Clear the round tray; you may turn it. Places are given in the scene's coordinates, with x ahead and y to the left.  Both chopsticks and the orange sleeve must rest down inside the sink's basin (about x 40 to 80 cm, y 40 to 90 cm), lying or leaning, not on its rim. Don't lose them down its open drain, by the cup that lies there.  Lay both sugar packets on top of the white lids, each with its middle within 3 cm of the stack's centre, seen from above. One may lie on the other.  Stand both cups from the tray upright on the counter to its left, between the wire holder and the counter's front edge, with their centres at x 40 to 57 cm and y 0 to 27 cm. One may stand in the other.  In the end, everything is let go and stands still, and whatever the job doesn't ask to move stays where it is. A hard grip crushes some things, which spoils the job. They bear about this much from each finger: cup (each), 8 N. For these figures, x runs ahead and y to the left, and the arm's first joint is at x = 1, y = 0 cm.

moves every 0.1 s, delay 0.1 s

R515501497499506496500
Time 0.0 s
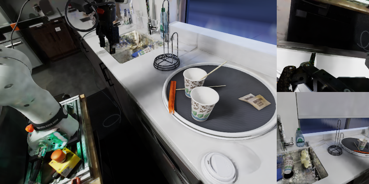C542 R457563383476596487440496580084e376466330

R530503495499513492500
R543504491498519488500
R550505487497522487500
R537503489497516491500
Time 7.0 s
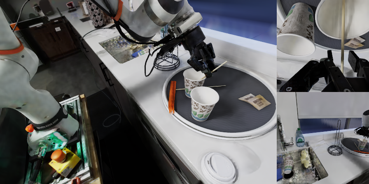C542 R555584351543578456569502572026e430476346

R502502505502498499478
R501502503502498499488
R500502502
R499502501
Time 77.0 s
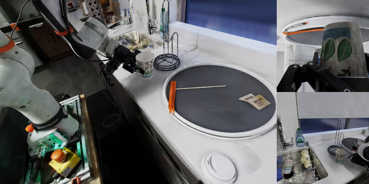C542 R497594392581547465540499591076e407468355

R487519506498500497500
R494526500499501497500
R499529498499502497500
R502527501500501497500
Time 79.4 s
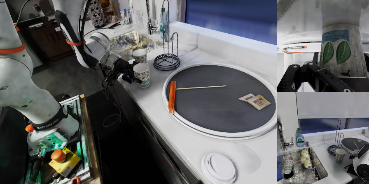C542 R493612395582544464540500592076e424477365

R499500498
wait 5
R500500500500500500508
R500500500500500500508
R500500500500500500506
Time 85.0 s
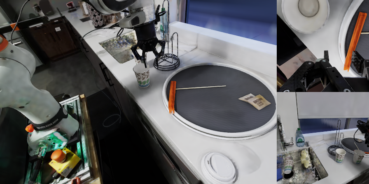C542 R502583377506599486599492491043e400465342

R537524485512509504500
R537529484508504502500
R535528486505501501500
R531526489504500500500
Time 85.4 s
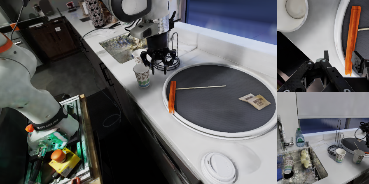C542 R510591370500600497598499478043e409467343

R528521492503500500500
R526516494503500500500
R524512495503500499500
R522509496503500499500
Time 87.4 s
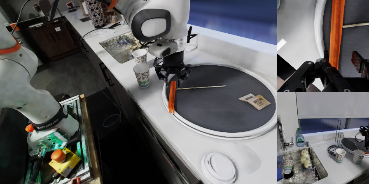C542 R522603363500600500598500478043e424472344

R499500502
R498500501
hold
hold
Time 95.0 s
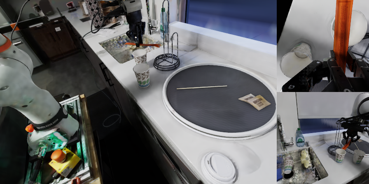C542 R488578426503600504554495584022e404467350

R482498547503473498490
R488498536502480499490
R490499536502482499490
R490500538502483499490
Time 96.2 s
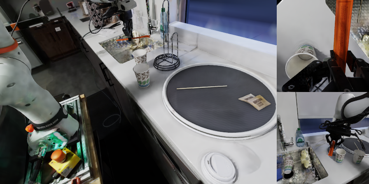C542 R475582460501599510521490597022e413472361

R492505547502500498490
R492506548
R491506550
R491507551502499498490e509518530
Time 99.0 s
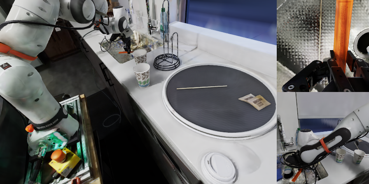C542 R460631518499599516522485596022e429518404

R504534512501499495490
R503526512501498495490
R503529513501498495490
R504530513501498495490
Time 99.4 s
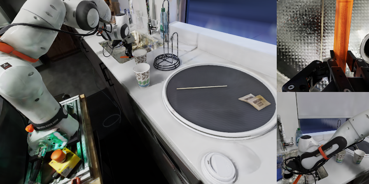C542 R460643518499599516522485596022e429526406

R504533513501498495490
R504526513501498495490
R503524514502498495490
R503519514502498495490
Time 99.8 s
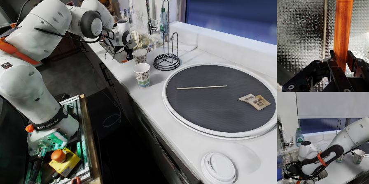C542 R460655518499599515523485596022e430535408

R503515514502497494490
R503508513501497494490
R503505513501497495490
R503503512501497495490
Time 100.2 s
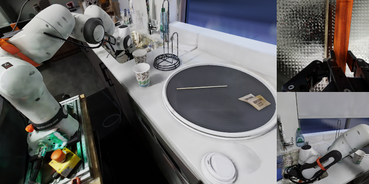C542 R461662518499599516523485596022e429541409

R503502511501497495490
R502503510501497495490
R502500510501497495490
R502499511501496495490
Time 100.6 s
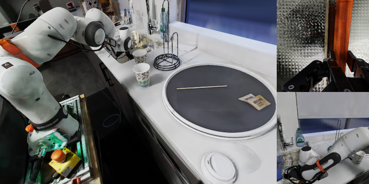C542 R461665519499599516524484596022e429544409

R502499511501496495490
R502500511501496495490
R501499510501496495490
R501497510501496495490
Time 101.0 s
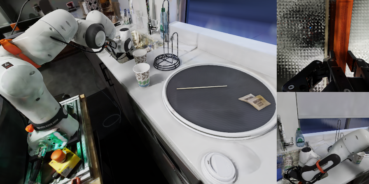C542 R461667519499599516524484596022e429546410

R501494510501496495490
R501493510501496495490
R501492510501496495490
R501492510500496495490
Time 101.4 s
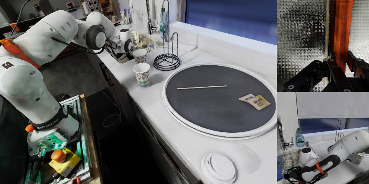C542 R461667519500599517524484596022e428548410

R500493509500496495490
R500495505500497497490
R501498501
R502500498
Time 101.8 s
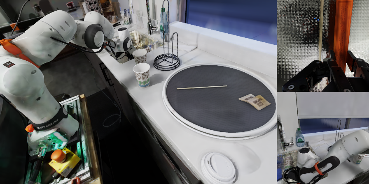C542 R461665522503598517520482596022e426548411

R503501497
R502501498
hold
hold
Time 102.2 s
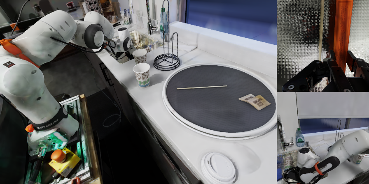C542 R462666522504598517520482596022e426548411

hold
R499500499500500501519
R499500499500500501519
R498500500500500501519
R498500500500500501512
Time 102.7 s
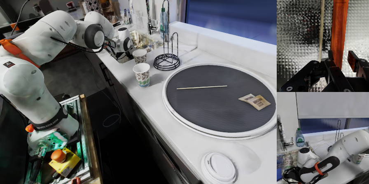C542 R462666521504598517520483596034e426548411

R498500500
hold
hold
hold
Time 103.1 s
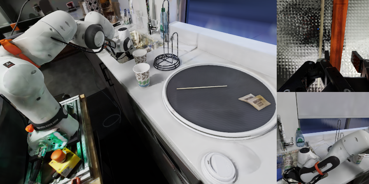C542 R462666522503598517520482596041e427548411

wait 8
R499475499
R498452498
R497429495
R495416490
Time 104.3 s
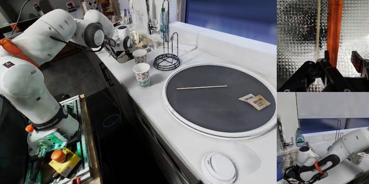C542 R462663523503598518520482596041e427546411

R494411484
R492413479497501500500
R491416477497502501500
R491419476497502501500
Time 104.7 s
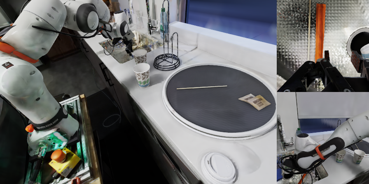C542 R462635525504598519518480596041e427526407

R492424473497503501500
R493427470498503502500
R495435464498503502500
R497440458499503502500
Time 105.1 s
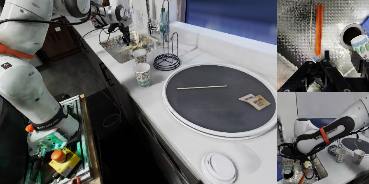C542 R462612522505598518517481597041e426510401

R500448450499503502500
R501454443499502502500
R503464439
R503472437
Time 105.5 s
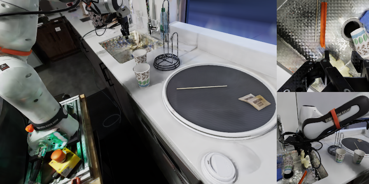C542 R464596512505598518519481596041e425497392

R502479441
R503484442500501502460
R504487443501501501460
R506489443501502501461e479466463
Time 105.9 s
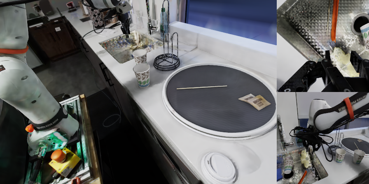C542 R468590498504599516518484597033e423487383

R503491454502502501471
R504491454502502500481
R505490452502502500491
R509489447502502500500
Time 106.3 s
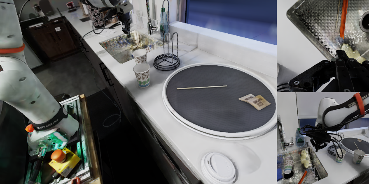C542 R470588486503599515518485597000e420481376

R508490455503502500500
R509490454503503500500
R510491452503503500500
R511491448503503500500
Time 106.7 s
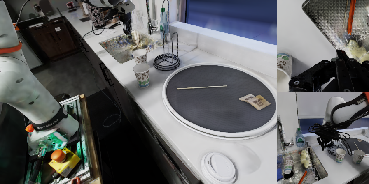C542 R473586474502599515518485597000e417476369

R509492457503502499500
R510491456503502499500
R511491455503503499500
R514492450503503499500
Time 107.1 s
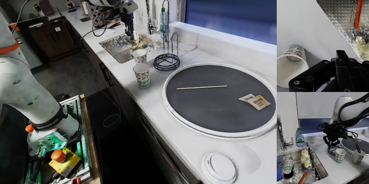C542 R477584463502599515518485597000e414473363

R512493459503503499500
R513493458503503499500
R514494457503503499500
R517494453503503500500
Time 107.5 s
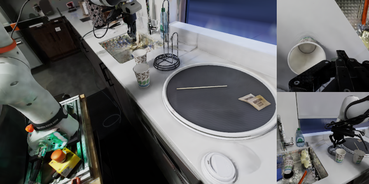C542 R482583452502599515518485597000e412470359

R513495462503503500500
R514495461503501499500
R515496459502498499500
R518496454502497499500
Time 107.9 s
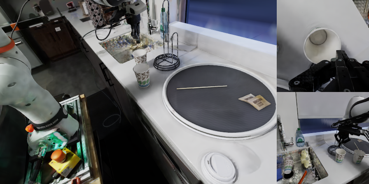C542 R487582443502599515517485597000e410469356

R514496462
R515496461501496499500
R515497460500492498500
R518497456499489498500
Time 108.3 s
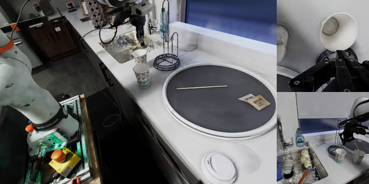C542 R494582432503599514510485598000e410468353

R513497463500493499500
R516498462499492499500
R517499461499491498500
R522499457498489498500
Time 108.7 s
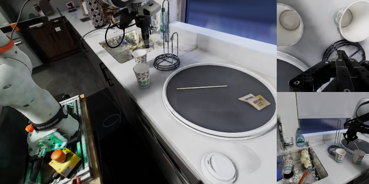C542 R500583423503599513498487599000e410468351

R517499464499492499500
R520500463498492498500
R523501463498490498500
R528502460498488498500
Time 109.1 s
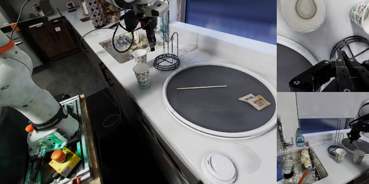C542 R505583414503599512488489599000e411468350

R524502467498491498500
R527504467498491498500
R530506467497490498500
R534507463497489498500
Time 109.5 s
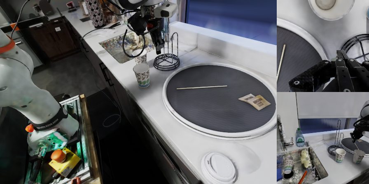C542 R513584404504599510474491596000e413469349

R529505469497492499500
R531506468497491499500
R532505467497490498500
R535506464497488498500
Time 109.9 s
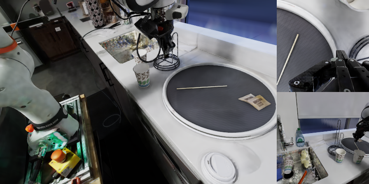C542 R521586395505600508463494593000e418470349

R529505469498491498500
R530505467498491498500
R532505466497490498500
R536505463497489498500
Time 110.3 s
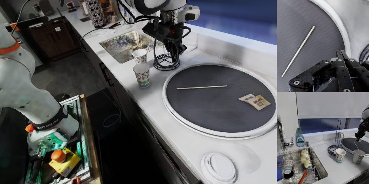C542 R529587387506600506452497588000e422472348

R530505469498491498500
R531506468498491498500
R532506466497490498500
R536506463497488497500
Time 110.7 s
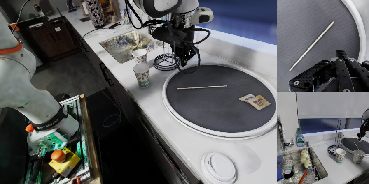C542 R537589378507600505442500581000e427474348

R530504469497491498500
R532506468497491498500
R533508467497490498500
R537510464497488497500
